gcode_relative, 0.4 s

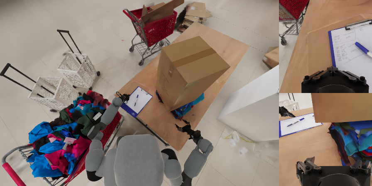R 295 -443 154, 74 33 -59, 40 -92 -3, 89. L 691 39 8, 62 -41 -67, -71 -66 -25, 0. Camera 61 -41 1284, 45 -3 -89, -6 -100 0

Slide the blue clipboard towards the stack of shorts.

T2 G91 G1 X-24.0 Y-18.7 Z1.5 A0.0 B0.2 C-2.8 S2.9
